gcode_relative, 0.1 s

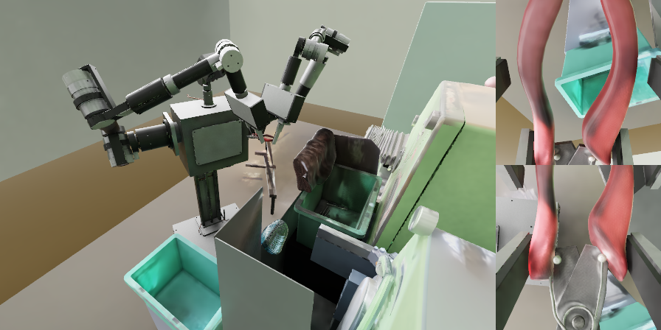R 418 42 553, -4 36 -93, 100 8 -1, 41. L 416 86 542, 3 -34 -94, 100 10 -1, 63. Base. Head 24 39. Camera 1040 -322 930, -73 39 -56, 47 88 0

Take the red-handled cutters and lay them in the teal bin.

T1 G91 G1 X0.7 Y-4.0 Z0.5 A0.1 B-0.2 C0.0 S0.0
T2 G91 G1 X0.9 Y2.1 Z4.6 A0.2 B0.2 C0.0 S81.6
